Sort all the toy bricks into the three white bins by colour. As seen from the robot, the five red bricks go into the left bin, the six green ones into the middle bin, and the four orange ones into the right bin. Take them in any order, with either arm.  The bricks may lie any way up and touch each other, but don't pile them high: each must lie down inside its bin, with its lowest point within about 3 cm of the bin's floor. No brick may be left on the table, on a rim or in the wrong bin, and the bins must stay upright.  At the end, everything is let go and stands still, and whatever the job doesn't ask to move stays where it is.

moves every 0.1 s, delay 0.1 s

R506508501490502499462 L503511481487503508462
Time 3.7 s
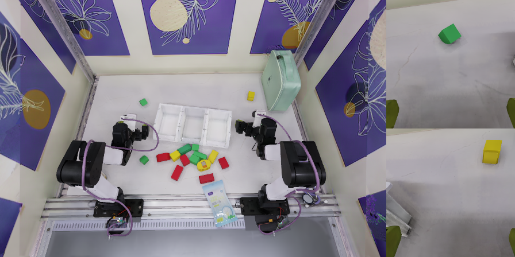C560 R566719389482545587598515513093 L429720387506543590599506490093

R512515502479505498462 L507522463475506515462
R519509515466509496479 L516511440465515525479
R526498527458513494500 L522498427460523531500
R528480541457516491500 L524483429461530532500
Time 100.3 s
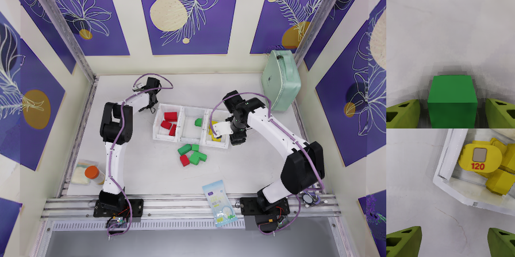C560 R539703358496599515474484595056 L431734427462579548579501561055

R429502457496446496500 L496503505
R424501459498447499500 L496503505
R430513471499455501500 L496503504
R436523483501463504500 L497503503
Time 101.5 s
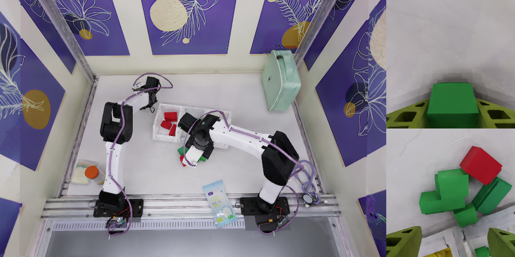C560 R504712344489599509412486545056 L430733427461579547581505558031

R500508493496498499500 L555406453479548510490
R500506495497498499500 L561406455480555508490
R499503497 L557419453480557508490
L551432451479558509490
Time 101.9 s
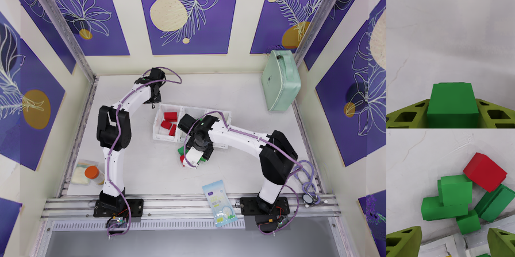C560 R504714343489599506411488544056 L443712418470584545595524518031

L550443449481558509490
L553446449484559508490
L557447448488560506490
L561446450492560504490
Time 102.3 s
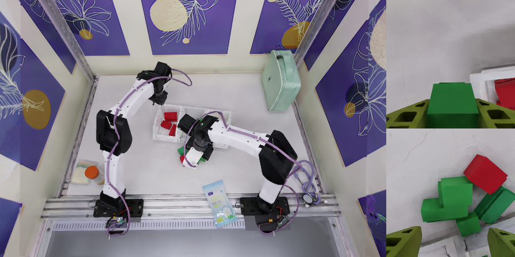C560 R503715343489599505411488544056 L456701408483590541586533462031

L566450454499561503490
L570454457504561501490
L574466457507561500490
L578477457508560500490
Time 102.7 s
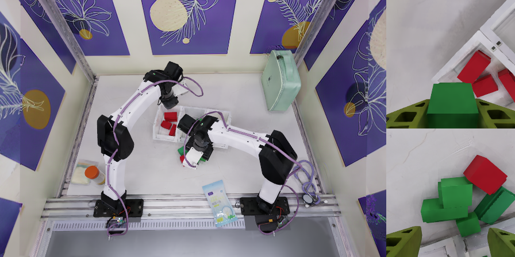C560 R503715343489599505411488544056 L474694399500591541549536421031

L571513470506555500490
L563541483504550500490
L536542492501534499490
L517533500499520498490
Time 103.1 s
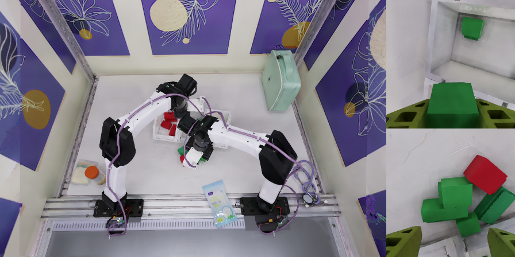C560 R503715343489599505411488544056 L491703390514592537501537407031

L511515501499511496490
L509502499500506494490
L510496495499505494490
L511495492499504494490
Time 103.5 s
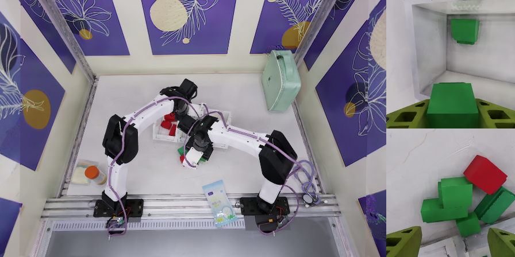C560 R503715343489599505411488544056 L492710392515592536491537408031

L511495491498504494490
L510495491498503494490
L509495491498503495490
L507494493499502496490
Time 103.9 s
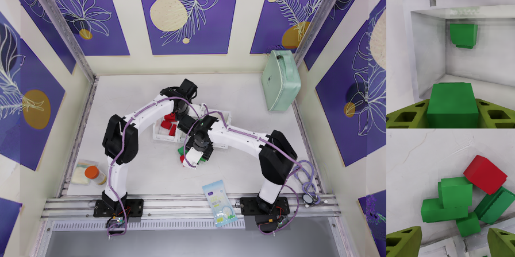C560 R503715343489599505411488544056 L493711391517592534490536407031

L505492496500501497490
L502491498
L501491499
L500491500
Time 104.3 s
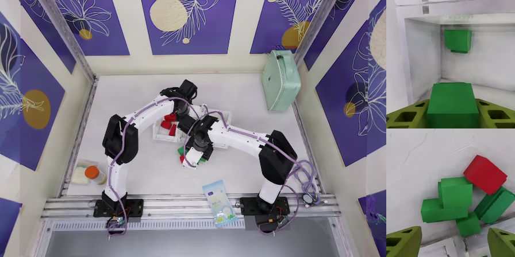C560 R503715343489599505411488544056 L494711390520593532489534407031

L499492500
L499493500
L499495500
hold
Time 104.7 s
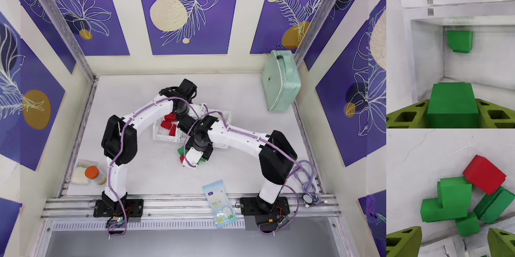C560 R503714343489599505411487543056 L494709390521592533490536407031

hold
L500502500
hold
L500502500
L500502500
L499502500
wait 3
L506507503502500499490
L512512507503500498490
L511525510503500498490
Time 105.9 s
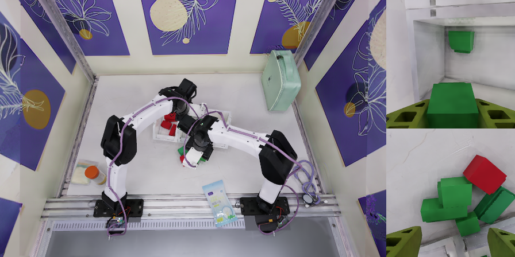C560 R503714343489599505411488544056 L494709390521592534490536407031

L510536514
L504544512500500501490
L501548511
L499542507497499503490
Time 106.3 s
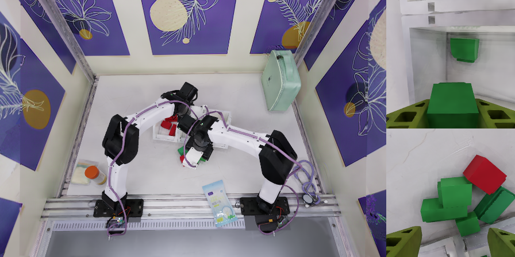C560 R503714343489599505411488544056 L496715392523590536491539408031

L499534504497500503490
L500524504
L500520503
L499519503
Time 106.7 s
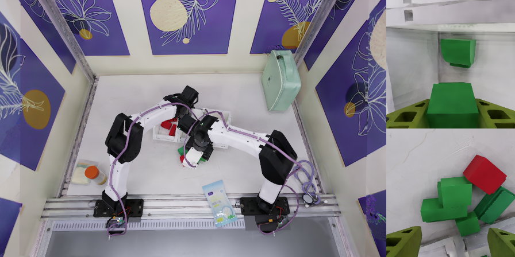C560 R503714343489599505411488544056 L497720393522591535490538408031

L499520502
L498520502
L499520502498500502490
L498518501498500502514
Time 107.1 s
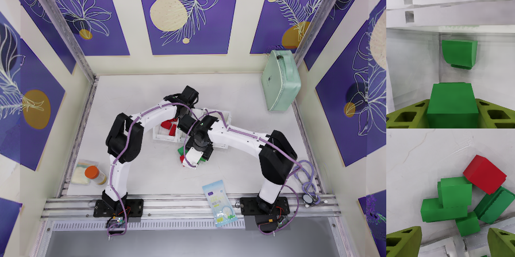C560 R503714343489599505411488544056 L497720393523591535490538408031

L498512501499500502509
L496482495500500501507
L492457488
L487437483
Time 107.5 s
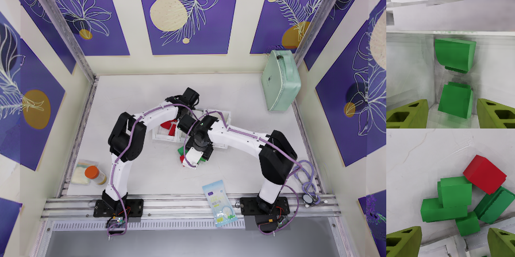C560 R503714343489599505411488544056 L497724393522592534490537408040

L484416480500499500500
L463419481499491497500
L444432481498483496500
L422462483493474496500
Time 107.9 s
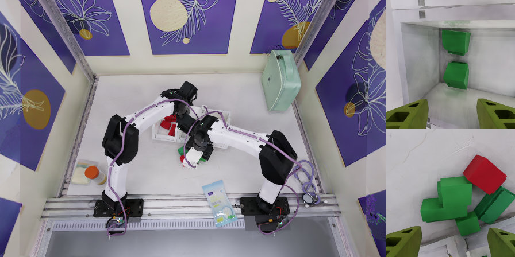C560 R503714343489599505411488544056 L494713390520592532490535407040

L411487484489469497500
L411500484487468498500
L416499484489468497500
L424489484493472496500
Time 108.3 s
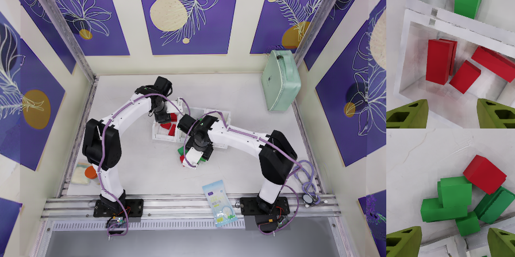C560 R503714343489599505411488544056 L468708389512594531519529406040

L430480484496476496500
L448477486499484496500
L465479486500491496500
L485483485500497497500
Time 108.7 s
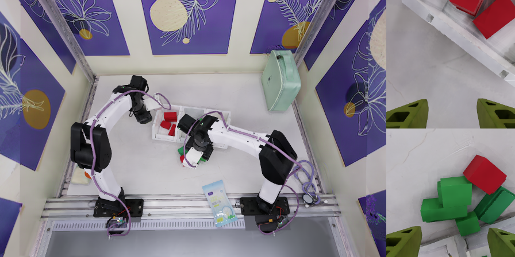C560 R503714343489599505411488544056 L441708389503596529546524415040

L497484486499500497500
L502483487500501497500
L502483488500501497500
L502483488500501497500
L502483488500501497500
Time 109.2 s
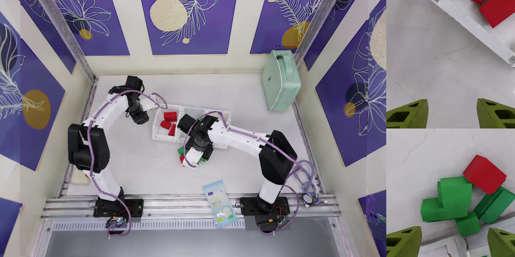C560 R503714343489599505411488544056 L439708388503596528548523416040

L502484490
L501489493
L500495497
hold
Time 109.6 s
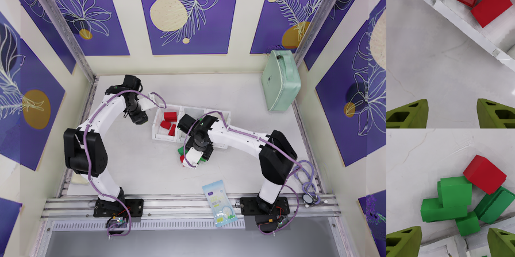C560 R503714343489599505411488544056 L439704386505596528548523415040

L499500502
L499500503
L500500503
L500500503
L500500503
L500500503
L500500502
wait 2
R503501502499511501486
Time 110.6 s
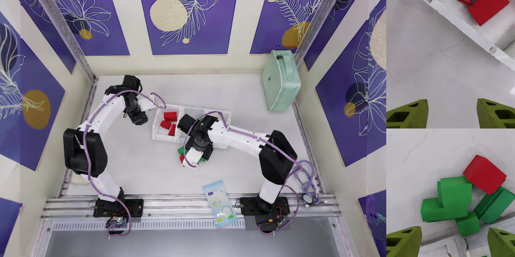C560 R503714343489599505411488544056 L439704385505596528548522415040

R506501504498521502486
R510503505496537504492
R513505506494549505500
R515506505493556506500
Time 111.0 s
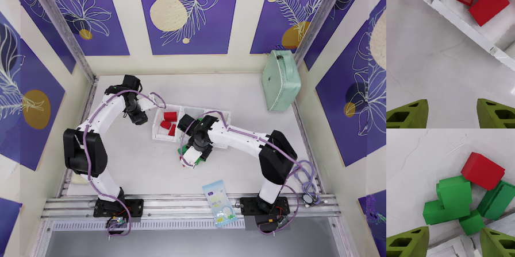C560 R504715343489599505420489559042 L439704385506596528548522415040

R514505507494560508500
R510503507495560509500
R507501508496560510500
R505503508496559511500
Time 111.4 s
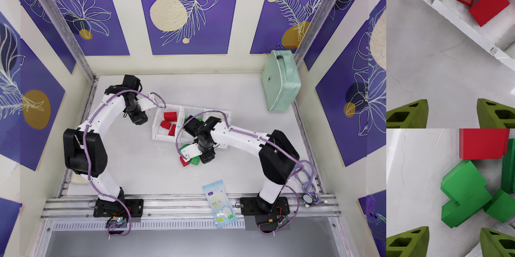C560 R509719343492600503462494592042 L439704385506596528548522415040

R504505508496557511500
R502506507496551510500
R499505507497545510500
R497505507498536510500
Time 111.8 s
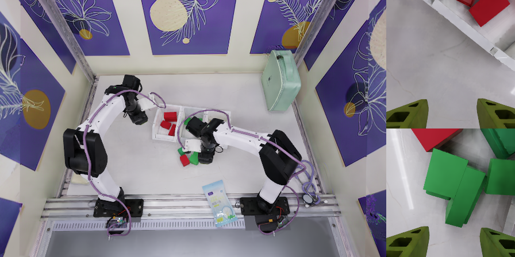C560 R512722344491600504506497600042 L439704385506596528548522415040

R497507506498528509500
R497508503499517507500
R497509501500508506500
R497507500500504505500
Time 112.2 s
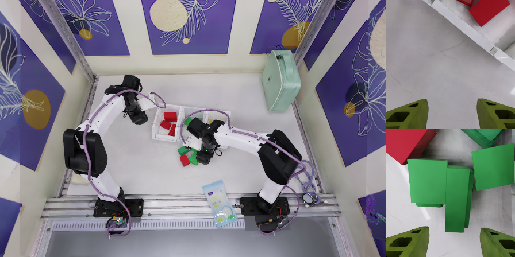C560 R512724344490599505534499594042 L439704385506596528548522415040

R497505500500503505500
R497503502500503505500
R497502502500503505500
R498503501500502504500
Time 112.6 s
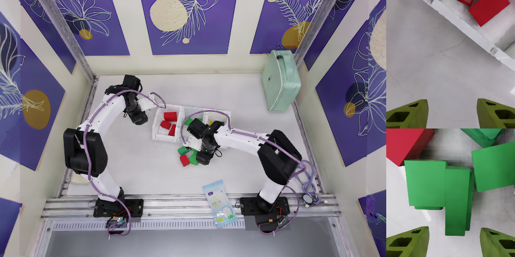C560 R512725344489599505535499594042 L439704385505596528548522415040

R498503501500502504500
R496508503501502504500
R493512506502502505500
R495514505501501503500
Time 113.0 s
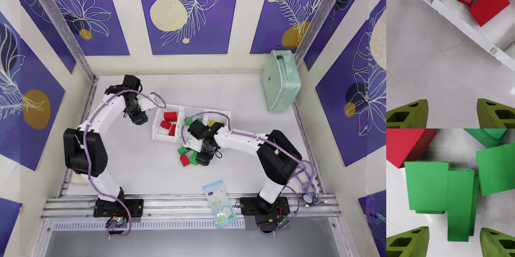C560 R511727344487599505536500593042 L439704385505596528548522415040

R498515502
R500513502499501500468
R501512501499501499468
R501508502499501499482
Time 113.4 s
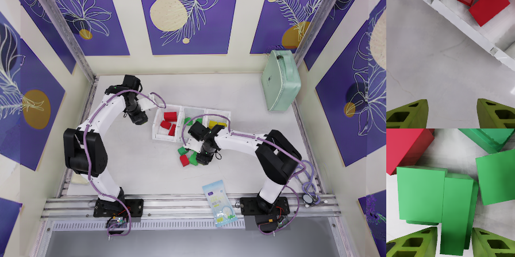C560 R510730344484599506536500593028 L439704385505596528548522415040

R501508502499501499488
R506490498498500497488
R512471495498500496488
R514449502500497493490
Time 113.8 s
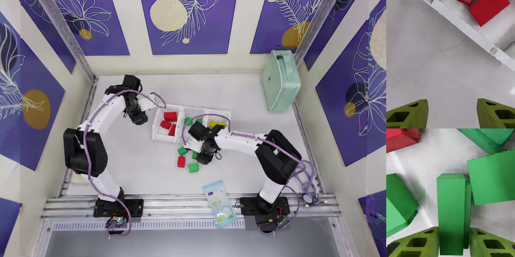C560 R511730344485599505537501593023 L439704385505596528548522415040

R515430511503494491490
R508426531507491489490
R508435541508487484490
R506446549508486481490
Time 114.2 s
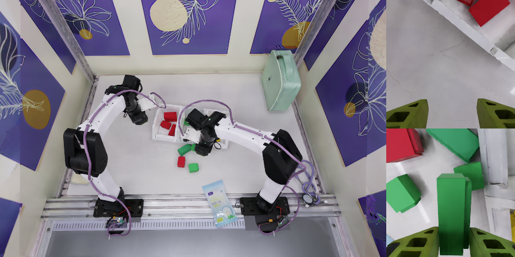C560 R509711350487599509534496594023 L439704385505596528548522415040

R506459551506486478490
R501470553507487480490
R496474556510488484490
R494501549510490487490
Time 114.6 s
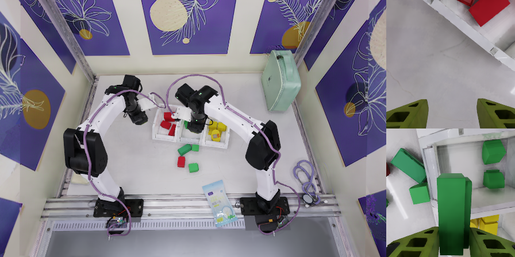C560 R503698368494598517525485596023 L439704385505596528548522415040

R494526541509492489490
R501537522504494488490
R502534513502495490490
R504520508502496493490
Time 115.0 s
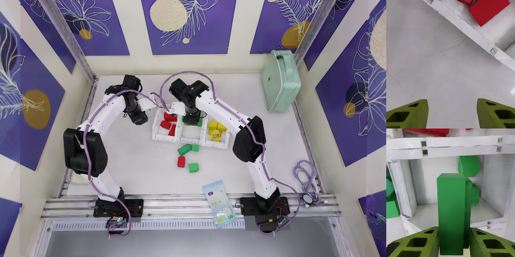C560 R499703380500597523517477596023 L439704385505596528548522415040

R504509506503497495490
R503504506503497496490
R504502506503498496490
R504502505503497495490
